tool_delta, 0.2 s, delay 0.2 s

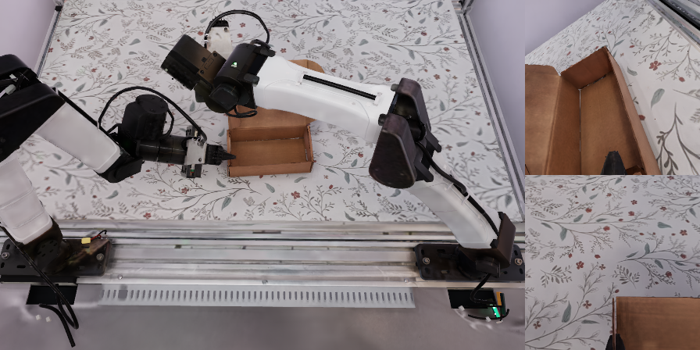R -70 601 523, -7 64 76, 100 2 8, 0. L -57 686 383, 93 36 7, -12 47 -87, 0. Camera 750, 2 90 45, 100 -2 0

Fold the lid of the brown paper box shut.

R500500499505500501499 L497503499499498499500
